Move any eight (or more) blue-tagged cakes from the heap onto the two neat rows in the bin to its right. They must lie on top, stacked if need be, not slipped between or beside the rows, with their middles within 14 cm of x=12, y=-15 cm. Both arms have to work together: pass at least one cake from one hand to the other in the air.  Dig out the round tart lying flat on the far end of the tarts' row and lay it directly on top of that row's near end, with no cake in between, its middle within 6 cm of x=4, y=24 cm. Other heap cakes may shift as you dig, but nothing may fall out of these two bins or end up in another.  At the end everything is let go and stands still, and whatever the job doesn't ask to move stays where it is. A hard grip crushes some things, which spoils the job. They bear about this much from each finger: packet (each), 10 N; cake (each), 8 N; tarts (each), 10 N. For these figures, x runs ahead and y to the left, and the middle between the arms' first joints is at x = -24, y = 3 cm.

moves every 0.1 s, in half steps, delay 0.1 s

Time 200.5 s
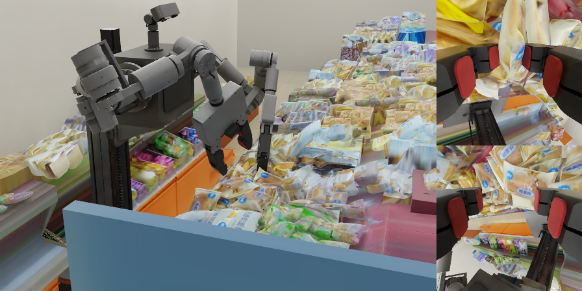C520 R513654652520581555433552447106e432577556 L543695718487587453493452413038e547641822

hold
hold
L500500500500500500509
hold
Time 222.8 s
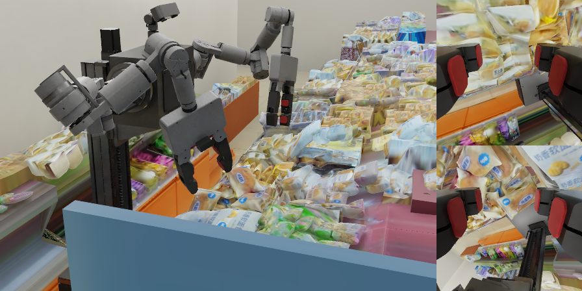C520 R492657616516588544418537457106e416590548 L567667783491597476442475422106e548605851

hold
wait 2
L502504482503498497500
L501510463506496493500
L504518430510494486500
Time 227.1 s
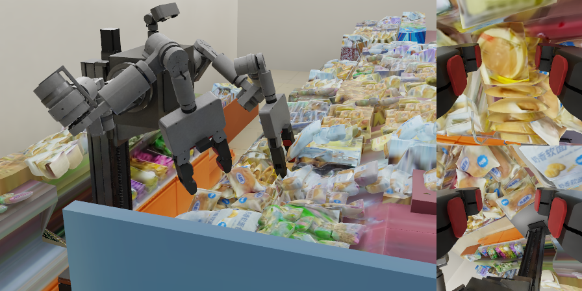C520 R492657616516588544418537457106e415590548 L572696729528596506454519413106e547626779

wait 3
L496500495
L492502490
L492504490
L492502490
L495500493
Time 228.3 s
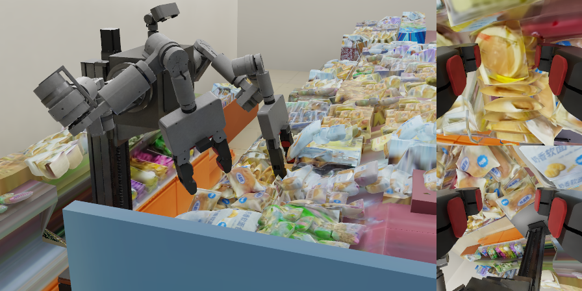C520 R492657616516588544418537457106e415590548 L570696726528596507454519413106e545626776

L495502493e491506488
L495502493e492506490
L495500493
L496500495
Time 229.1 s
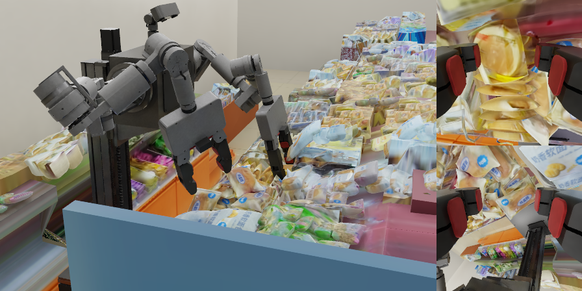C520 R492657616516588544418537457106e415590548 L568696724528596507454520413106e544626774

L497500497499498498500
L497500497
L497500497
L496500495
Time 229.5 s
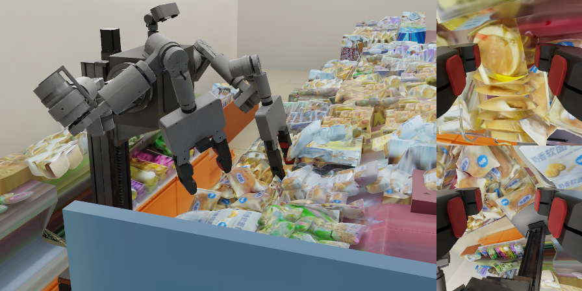C520 R492657616516588544418537457106e415590548 L568696724529596507455520413106e544626773

L496500495
L496502495
L499502496
hold
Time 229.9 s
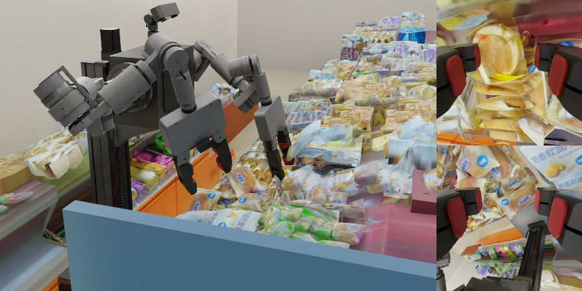C520 R492657616516588544418537457106e415590548 L567697723529596507455520413106e543626773

hold
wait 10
L503500508497500503500
L507498514493500505500
L506500511
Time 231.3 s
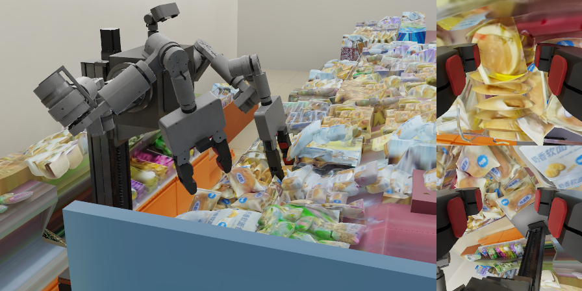C520 R492657616516588544418537457106e415590548 L567696723527596504454517413106e544627775

L505500513497498503500
L506498517496498506500
L504498511
L504500511495500504500
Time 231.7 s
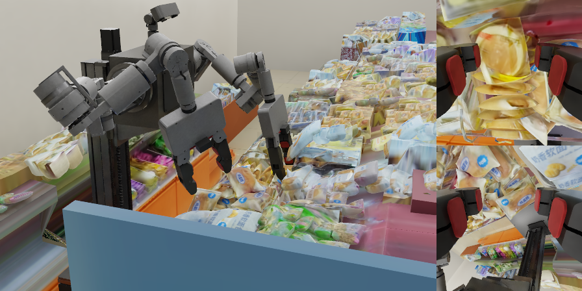C520 R492657616516588544418537457106e415590548 L569696726524597502455513412106e546628780

L508500516493500505500
L507500512
L502502506
L502506506498500501500
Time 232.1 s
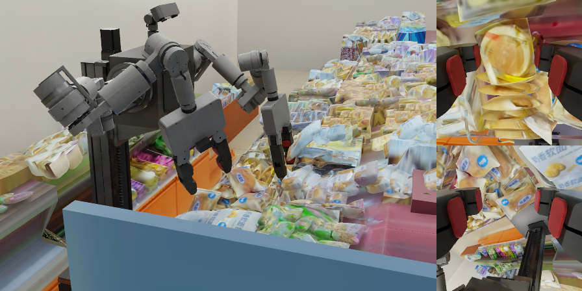C520 R492657616516588544418537457106e415590548 L570696728522597499455509411106e547630784

L501508504e506500515
L501508502e505498509
L501508502
L500508500
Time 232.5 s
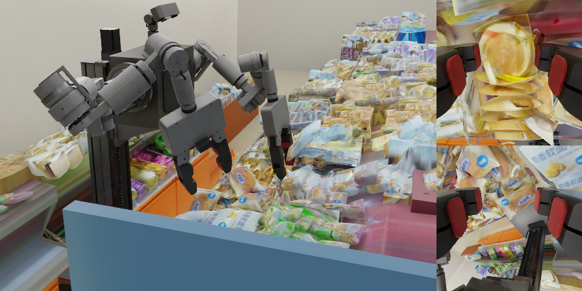C520 R492657616516588544418537457106e415590548 L569698728522598498454508411106e548630785

L500508500
L501510502
L501506502
hold
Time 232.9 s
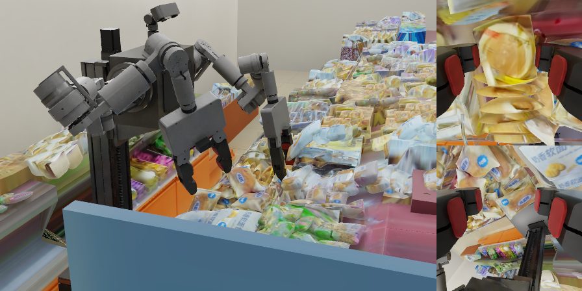C520 R492657616516588544418537457106e415590548 L569700728522598498455508411106e548631786

hold
hold
hold
L500500500500500500481
L500500500500500500481
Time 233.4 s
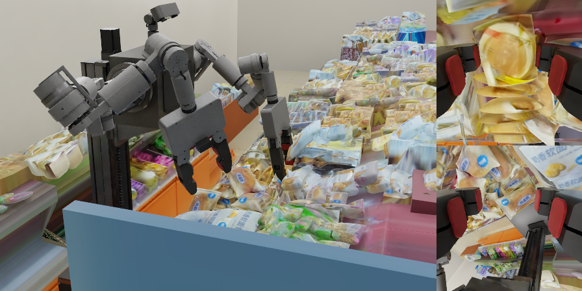C520 R492657616516588544418537457106e415590548 L569700728522598498455508411100e548631786

L500500500500500500505
L500500500500500500506
L500500500500500500508
L500500500500500500505
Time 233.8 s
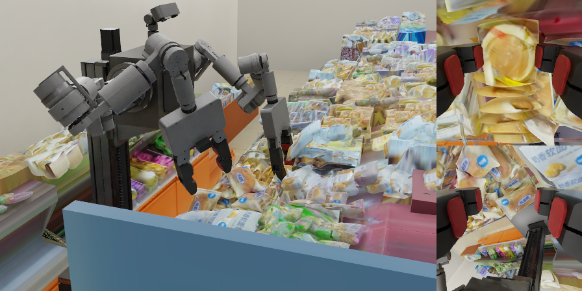C520 R492657616516588544418537457106e415590548 L569700728522598498454508411088e548631786

L500500500500500500507
L500500500500500500505
L500500500500500500505
L500500500500500500508
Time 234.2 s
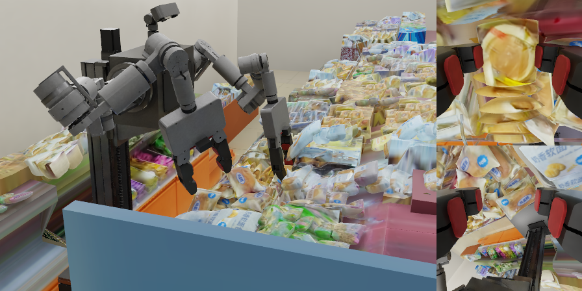C520 R492657616516588544418537457106e415590548 L569700728522598498454508411089e548631786

hold
L500500500500500500507
hold
L500500500500500500509
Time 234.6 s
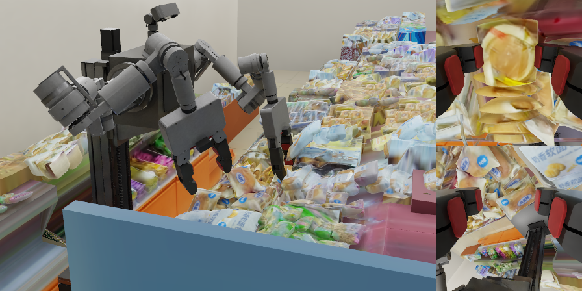C520 R492657616516588544418537457106e415590548 L569700728522598498454508411087e548631786

L500500500500500500505
hold
L500500500500500500507
L500500500500500500506
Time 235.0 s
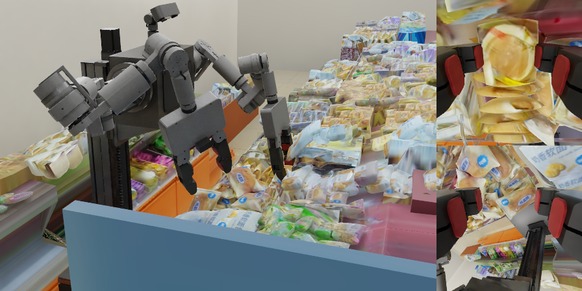C520 R492657616516588544418537457106e415590548 L569700728522598498454508411088e548631785

L500500500500500500506
L500500500500500500506
L500500500500500500506
L500500500500500500506
L500500500500500500505
L500500500500500500505
L496488501500500500506
L490476502500500500507
L482466504501500502505
L478458504
L480460503500500500505
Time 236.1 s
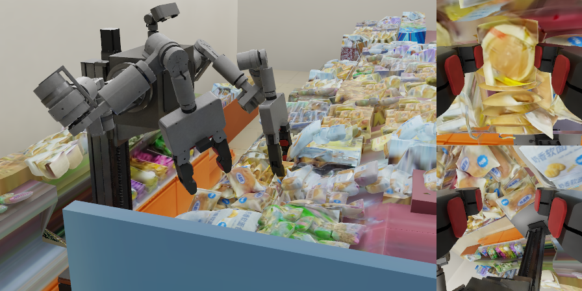C520 R492657616516588544418537457106e415590548 L566694730521598499454509411088e548628784

L484466504500500500506
L490480502500500500506e510476503
L496494500500500500505e510482509
L500500500500500500506
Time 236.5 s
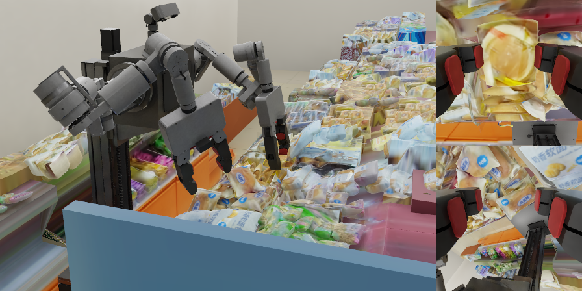C520 R492657616516588544418537457106e415590548 L563689729521598498454508411088e548625782

L500500500500500500506
L500500500500500500505
L500500500500500500505
L494496502500508500505
L488494507503516501506
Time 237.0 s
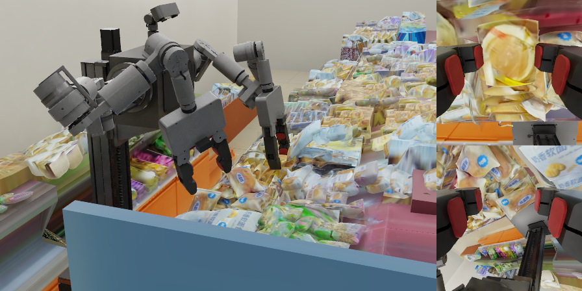C520 R492657616516588544418537457106e415590548 L563689729521598497453508412089e549624783

L475490513505530502506
L468484516506540504505
L461488521508548505505e515474522
L453492524509552507506e515474524
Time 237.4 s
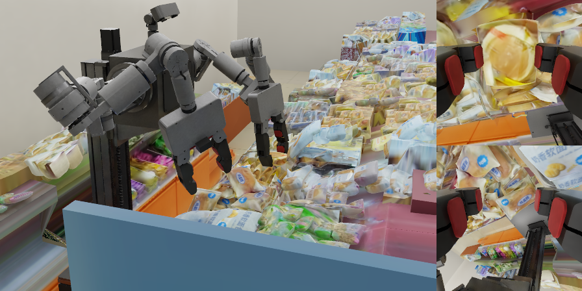C520 R492657616516588544418537457106e415590548 L558687732518598497433510426089e550623784

L452496526509554507506
L452500526508554505506
L450502525508554505506
L450504527511554507507
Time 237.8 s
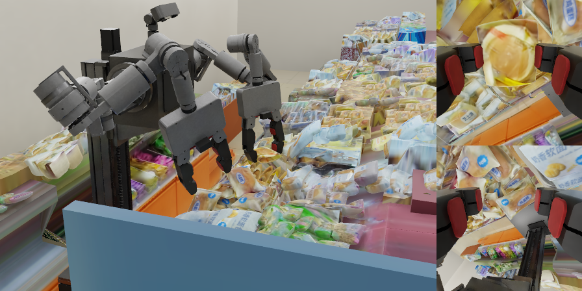C520 R492657616516588544418537457106e415590548 L546685737512599497407510464088e552620788

L452504526508552505506e506486511
L455502523508550505506e507484512
L466508517506538504506
L474512512503528503507
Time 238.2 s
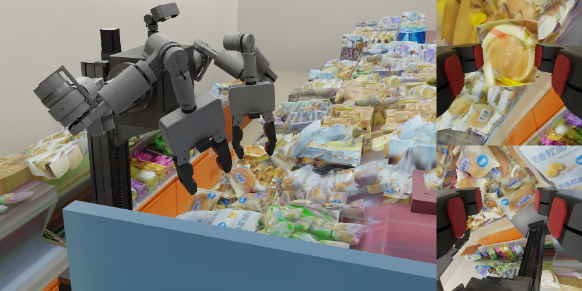C520 R492657616516588544418537457106e415590548 L538686742508600499400508499088e553620790

L484526508503514501507
L489538506503504501505
L492534503
L498526501
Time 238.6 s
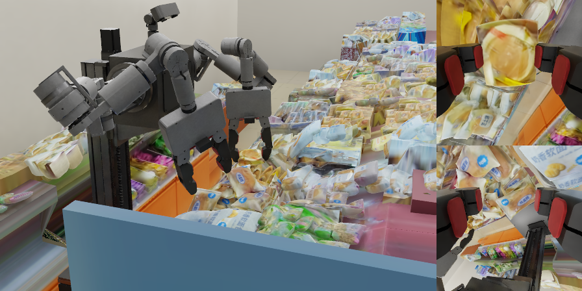C520 R492657616516588544418537457106e415590548 L535693743507600500400507505089e552623790

L498520501
L500516500
L500508500e507488514
Le509484512
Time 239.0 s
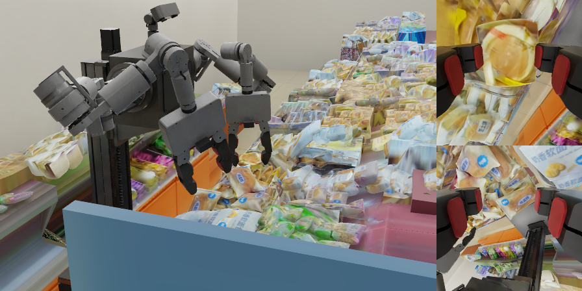C520 R492657616516588544418537457106e415590548 L534697743506600501400506506089e552626792

L502500499500500500523
L500500500500500500523
hold
Le505490509
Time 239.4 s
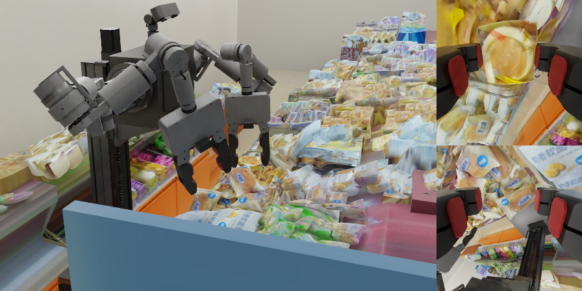C520 R492657616516588544418537457106e415590548 L534697743507600501400506506106e553624793

Le505490507
hold
hold
hold
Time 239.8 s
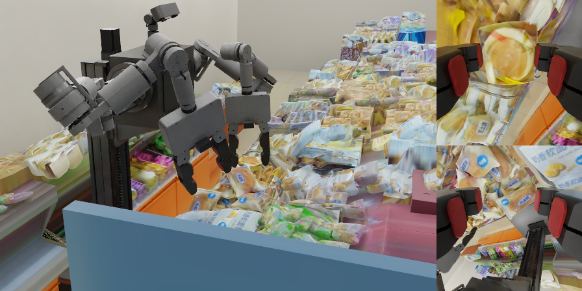C520 R492657616516588544418537457106e415590548 L534696743507600500400507506106e553623793

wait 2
L501484497
L500466494
L506456493e495486476
L510454492e495484474
L526450507497488503500
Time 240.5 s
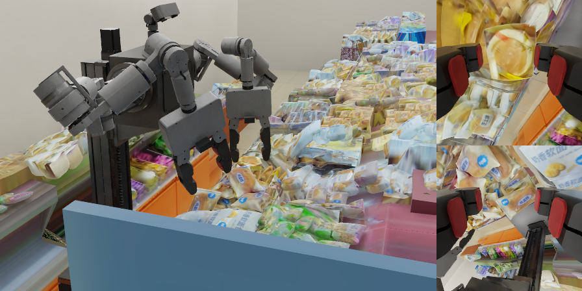C520 R492657616516588544418537457106e415590548 L536688742507600501400507505106e554619793

L541446525494476507500
L552454555491460510500
L554464576490448512500
L559468585488444515500e511472645
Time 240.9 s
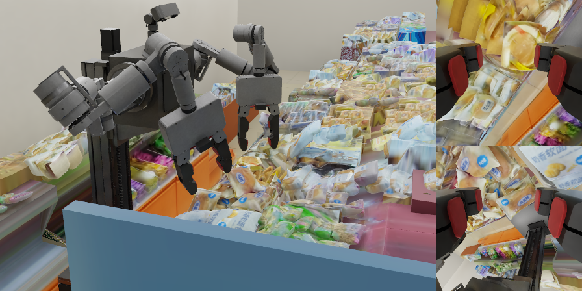C520 R492657616516588544418537457106e415590548 L546678752500600495403499477106e556614806

L557468584488444515500e501470651
L555468584488444515500
L555468584488444513500
L550470577488448513500
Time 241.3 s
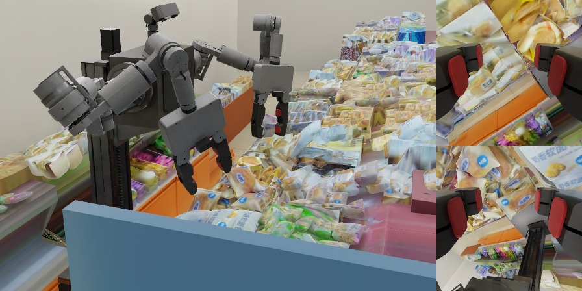C520 R492657616516588544418537457106e415590548 L558671771494599485421486441106e554610832

L545474571490452512500e467482595
L534480551493466509500e473480570
L523486534494476507500
L510494515497488503500
